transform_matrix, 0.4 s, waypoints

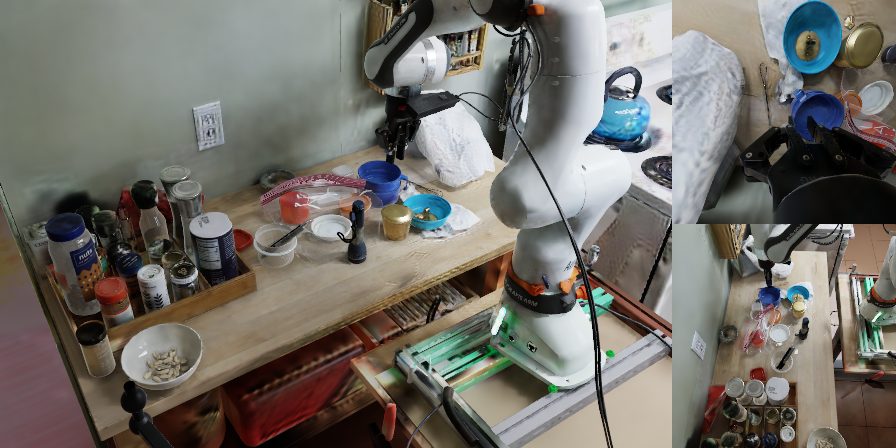R 528 -62 106, -3 8 -100, -16 98 8, 30. Camera -549 781 915, 68 -42 -60, -53 -85 0
matrix: -0.987 -0.160 -0.031 0.528 -0.162 0.984 0.079 -0.062 0.018 0.083 -0.996 0.106; gripper: 0.030

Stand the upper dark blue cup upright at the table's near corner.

matrix: -0.986 -0.165 -0.010 0.532 -0.165 0.983 0.076 -0.063 -0.002 0.076 -0.997 0.070
